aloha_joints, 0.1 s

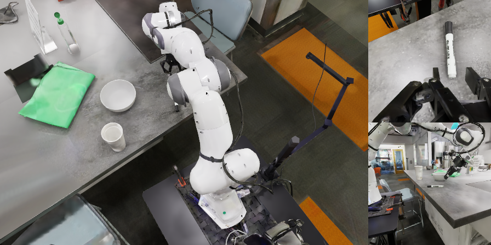R joints -9 43 -8 -73 9 78 4, 549 -119 86, -58 24 -78, 39 92 -1, 43. Camera -211 289 1305, 39 -23 -89, -52 -85 -1
[-0.158, 0.745, -0.143, -1.281, 0.160, 1.369, 0.072, 0.48]

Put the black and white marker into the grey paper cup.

[-0.182, 0.798, -0.141, -1.191, 0.192, 1.303, 0.102, 0.48]
